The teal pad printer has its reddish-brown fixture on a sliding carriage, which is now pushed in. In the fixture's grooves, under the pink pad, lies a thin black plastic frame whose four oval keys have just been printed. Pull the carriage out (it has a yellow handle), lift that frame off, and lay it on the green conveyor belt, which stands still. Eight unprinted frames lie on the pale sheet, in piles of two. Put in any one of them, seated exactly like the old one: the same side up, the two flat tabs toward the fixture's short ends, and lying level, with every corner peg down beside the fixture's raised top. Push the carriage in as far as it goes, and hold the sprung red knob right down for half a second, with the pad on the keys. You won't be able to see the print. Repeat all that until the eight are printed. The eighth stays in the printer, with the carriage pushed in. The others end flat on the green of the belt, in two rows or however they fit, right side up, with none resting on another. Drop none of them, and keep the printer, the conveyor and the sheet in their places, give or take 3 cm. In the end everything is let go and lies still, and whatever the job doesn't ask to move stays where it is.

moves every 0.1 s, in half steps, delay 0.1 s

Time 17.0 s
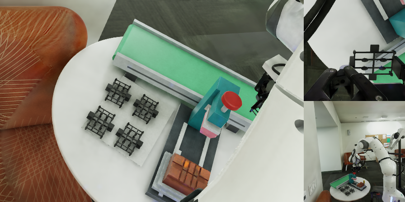C544 R631646397501600502438499579062e563519320

R516518598495464502490
R513518599495464502490
R512520601496462500490
R514520597496464500490
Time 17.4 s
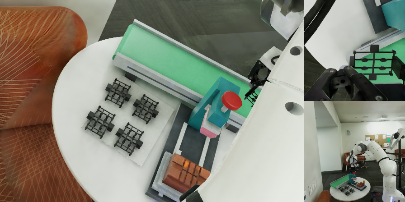C544 R632649410500600502425499566062e566527327

R514524597496462500490
R516526598494462499490
R517526596495462497490
R517530590495464496490
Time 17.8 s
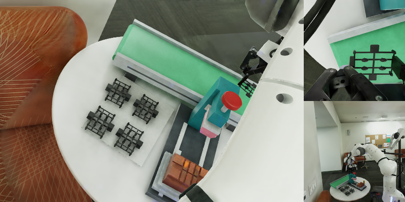C544 R632652424498600502414497550062e569538333

R517532577494468495490
R518530566494472495490
R517524554494476495490
R516522541494480495490
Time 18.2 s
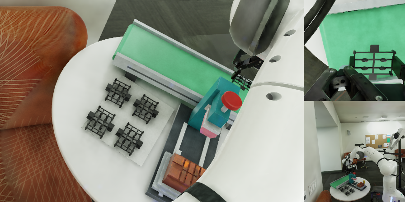C544 R632658435498600502407497537062e573550338

R515520529494484495490
R512516521494486495490
R510514516494488495490
R509510513494490495490
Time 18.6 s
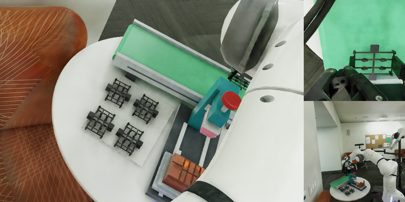C544 R633662439498600502405497530062e575558340

R509510509495492496490
R508510506495496496490
R507508503494496495490
R505502503494498495490
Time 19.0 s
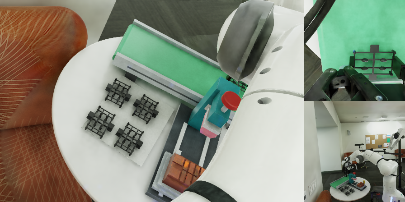C544 R633665440497600502404497527062e576562340

R505496503494498493490
R504492502494498495490
R504490500495498496490
R504490500495498496490
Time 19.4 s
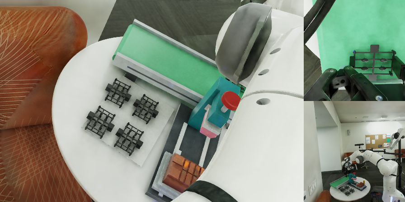C544 R633666440498600502404497527062e576563340

R504494500495498496490
R502496501
hold
hold
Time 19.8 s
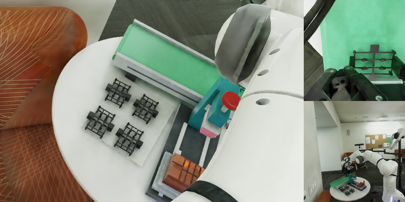C544 R634664440499600500403499525062e576563340

hold
hold
hold
hold
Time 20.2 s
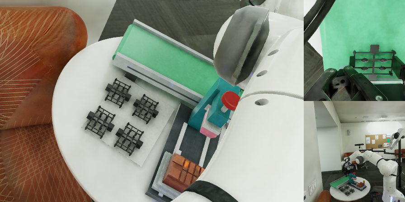C544 R634665440500600500403500526062e576564340

hold
R499504497
R500510496
R501514494
R503516495
R502512496
R503508499
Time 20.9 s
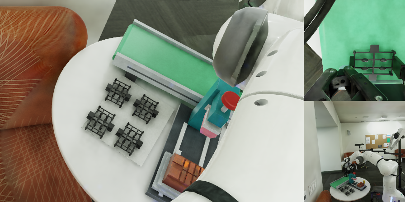C544 R634666439500600499403500526062e576565340

R502504501503500499517
R502504501503500499517
R502504501503500499517
R502504501503500499510
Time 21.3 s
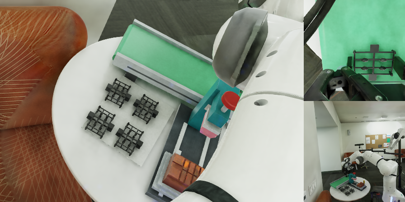C544 R634666439500600499403500526073e576565340

R501494498
R502484496
R496468494500504500500
R493450490500508500500
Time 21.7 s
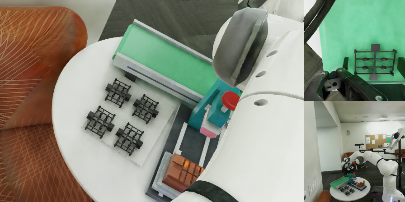C544 R634667440500600500403500526079e576564340

R477422483500522500500
R458400472499534502500
R429390458497544501510
R408388446497550501510
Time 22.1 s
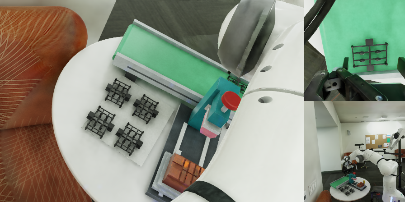C544 R633658440500600501407500537080e574558339

R390398433497554501508
R379408423499556502500
R385426420498552504500
R392438419500548504500
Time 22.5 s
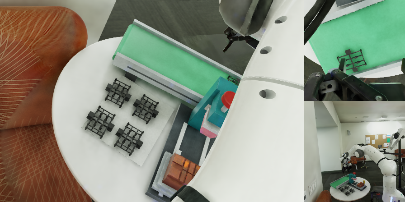C544 R619644436502600500419502559088e564540336

R409450422500542504500
R414460424503542504500
R414464424503542504500
R415468427503540504500
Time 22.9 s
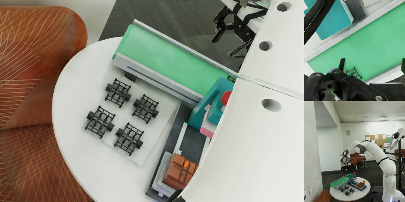C544 R605638429501600499433502575088e555528330

R411476425501538503500
R412484423501540503500
R418490426502538501500
R422500421502538501500
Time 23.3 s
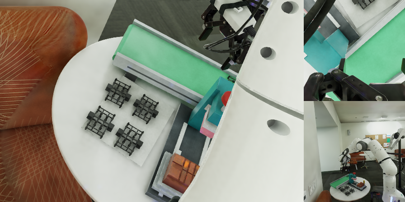C544 R592636423500600499449501586088e548520324

R424508418502538501500
R431512417502538501500
R434518414502538501500
R438524411502540501500
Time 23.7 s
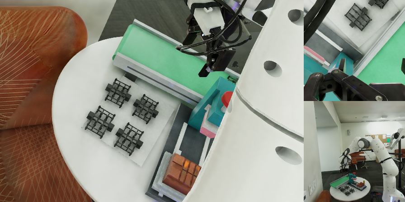C544 R581639415501600499466501594088e544515318

R443526414502538501500
R449530412502538501500
R451534411501538503500
R455534413501538503500
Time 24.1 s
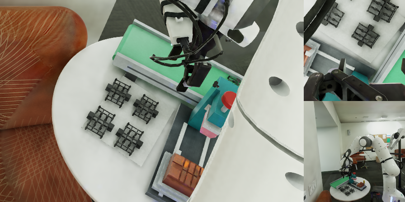C544 R573645405501600499484501599088e540512314

R457538413501538503500
R456542415503540504500
R458542421503540504500
R459548423505540504500
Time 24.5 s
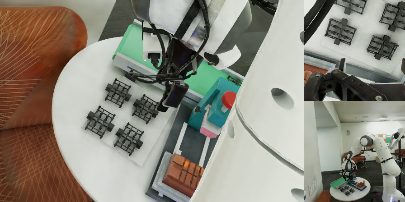C544 R567653395502600498502502600088e538510312

R461552427503540504500
R466554431503540504500
R473556445503536504500
R482554458502532501500
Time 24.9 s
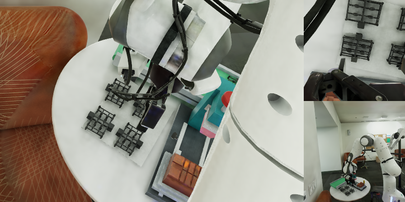C544 R561661386501600499521501598088e535511312

R489550471502526501500
R495542478502522501500
R499528484502516501500
R502524486502514501500
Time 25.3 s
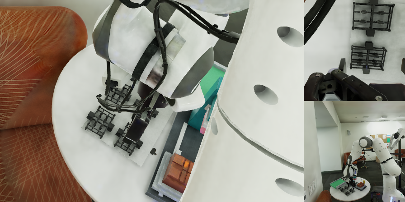C544 R558668382501600499531500595088e533513315

R505520489501512503500
R504520491501510503500
R505518494501510503500
R506518496502508501500
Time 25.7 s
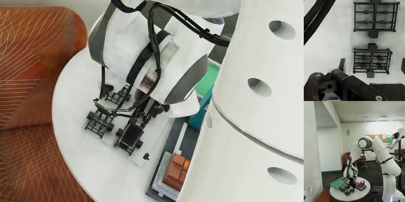C544 R558671381500600499535501594088e533515317

R505520498502506501500
R504518500
R504514500
R506508501
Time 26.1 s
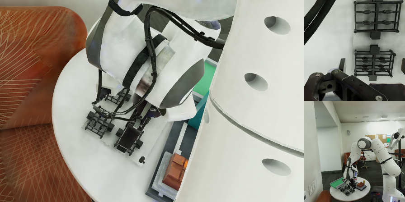C544 R558673381501600499536501593088e533516319

R507504499
R507502499
R505502498
hold
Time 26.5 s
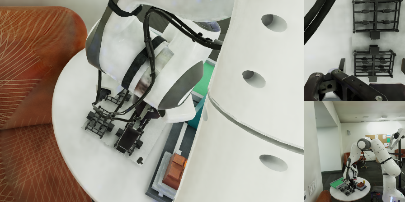C544 R559674381500600500538500593088e533517320

hold
hold
hold
hold
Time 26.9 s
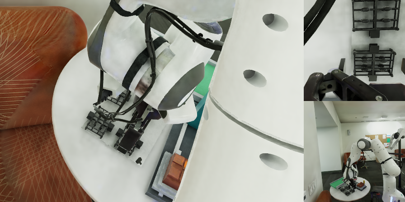C544 R559674381500600500538500593088e533517320

hold
hold
R501498498500500500460
R501498498500500500460
R501498498500500500460
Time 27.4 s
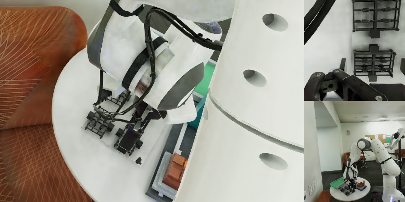C544 R559674381500600500538500593081e533517320

R501500498500500500460
R501500498500500500460
R501498498500500500460
R501500498500500500460
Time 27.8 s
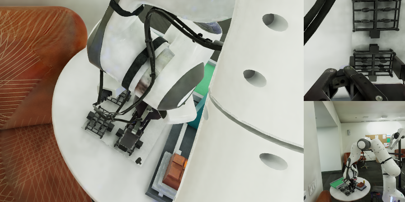C544 R559674381500600500537500593063e533517320

R501500498500500500460
R501500498
R501500498
hold
R500498500
R499490497
R499482497
R500466496
R503448493
R516424476500498500490
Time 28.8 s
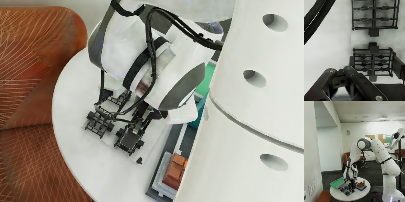C544 R560673381501600501538499593063e533516319

R525404456497496501490
R543398432496498505490
R557400416495498506490
R560422413497500507490
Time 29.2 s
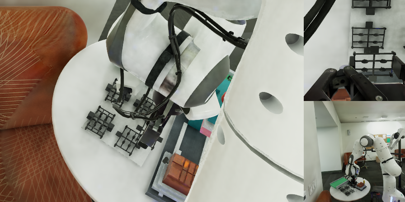C544 R568663378503600501534498594063e536510311

R559444417497500507490
R549462428497500507490
R546484440497496507490
R544498452497496507490
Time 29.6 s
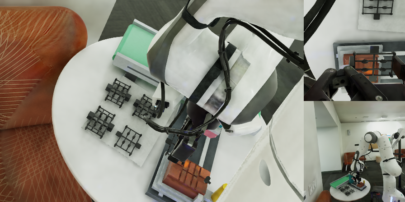C544 R580656367503600501535498594063e543504301

R544506463497496505490
R534506474
R523512484
R512518493
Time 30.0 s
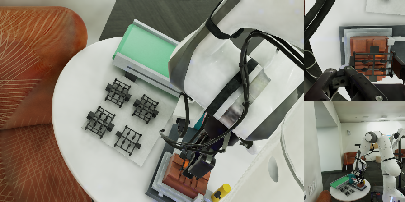C544 R587657361501600500534500594063e547503300

R508524497
R510524498
R511524501
R509522504
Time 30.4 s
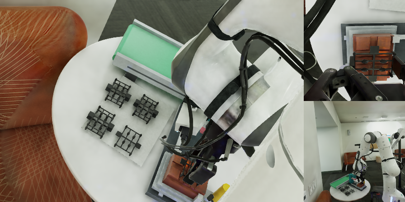C544 R588659359499600500533500594063e547504302

R507522508
R507520510
R507514510
R507508510
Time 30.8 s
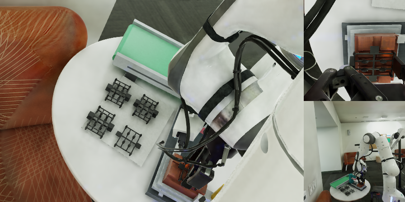C544 R589662359499600500533500594063e547506304

R506504511
R505502513
R505502513
R504502511
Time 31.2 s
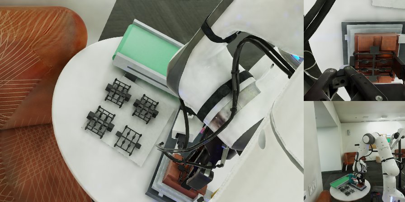C544 R589663359500600500533500594063e547506305

R503502508
R502502505
hold
hold
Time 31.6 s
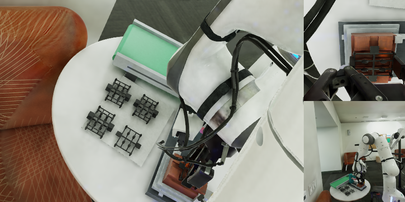C544 R589663360500600500533500594062e547507306

hold
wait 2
R498502499
R497504501
R497506501
